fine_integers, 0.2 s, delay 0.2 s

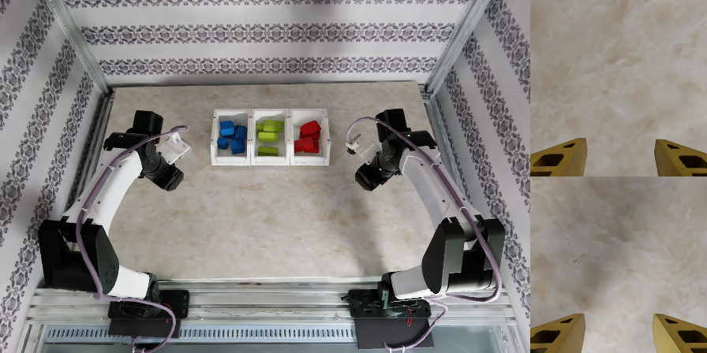R 305 -273 143, 28 4 -96, 65 -74 16, 41. L 306 269 144, 28 -4 -96, -59 -80 -14, 42. Camera -163 -1 960, 49 1 -87, 0 -100 -1
30514,-27335,14298,28396,10993,4265,4100,30634,26893,14433,-28905,9800,-4380,4167

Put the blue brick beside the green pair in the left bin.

30517,-27334,14299,28398,10979,4279,4065,30514,27069,14538,-28926,9592,-4419,4055
